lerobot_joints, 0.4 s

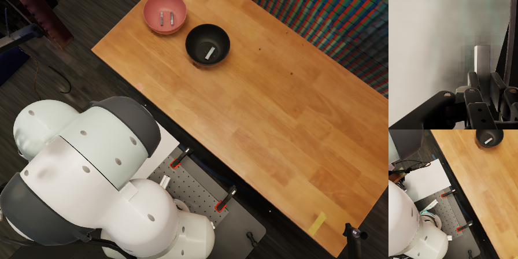R joints 43 17 52 -157 -23 147 11, -74 286 5, 3 -32 -95, -95 -30 7, 13. Camera 139 22 1006, 14 14 -98, 71 -71 0
{"j1.pos": 43.4, "j2.pos": 16.6, "j3.pos": 52.4, "j4.pos": -157.3, "j5.pos": -23.4, "j6.pos": 146.6, "j7.pos": 10.7, "grip.pos": 16}

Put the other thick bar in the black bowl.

{"j1.pos": 30.5, "j2.pos": 1.1, "j3.pos": 68.2, "j4.pos": -155.5, "j5.pos": -0.5, "j6.pos": 138.1, "j7.pos": -9.4, "grip.pos": 0}
